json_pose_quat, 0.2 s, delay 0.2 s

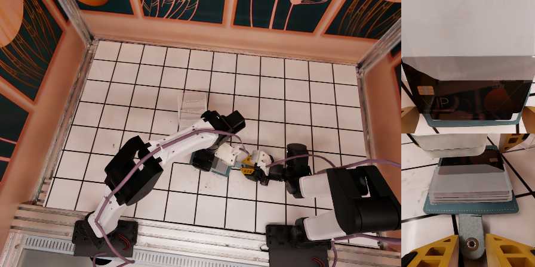R 225 -143 16, 26 86 -44, 95 -30 -3, 21. L 269 -10 28, 4 9 -100, -95 32 -1, 85. Camera 17 12 868, 36 0 -93, 2 -100 1
{"right": {"position": [0.225, -0.143, 0.016], "rotation": [0.322, -0.689, -0.495, -0.421], "gripper": 0.021}, "left": {"position": [0.269, -0.010, 0.028], "rotation": [0.042, -0.582, 0.812, 0.023], "gripper": 0.085}}

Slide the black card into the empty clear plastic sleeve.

{"right": {"gripper": 0.018}, "left": {"position": [0.267, -0.013, 0.029], "rotation": [0.036, -0.580, 0.813, 0.023], "gripper": 0.082}}
